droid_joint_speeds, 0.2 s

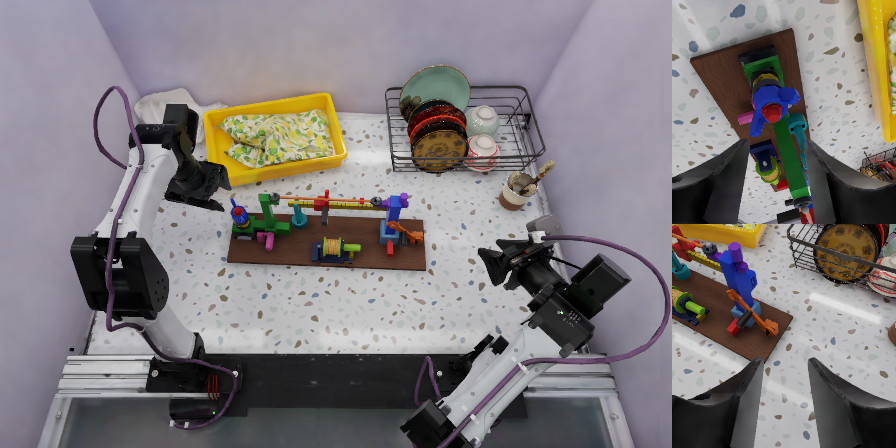R joints -50 31 43 -53 -71 -41, 194 -294 245, 88 42 -22, 44 -90 1, 36. L joints -2 98 91 -72 0 -78, 349 259 174, 20 -2 -98, 95 -23 20, 46. Camera -159 8 966, 49 -1 -87, 0 -100 1

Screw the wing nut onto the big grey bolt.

[0.00, 0.00, 0.00, 0.00, 0.00, 0.00, 0.57, -0.07, 0.34, 0.34, -0.21, 0.01, -0.02, 0.45]
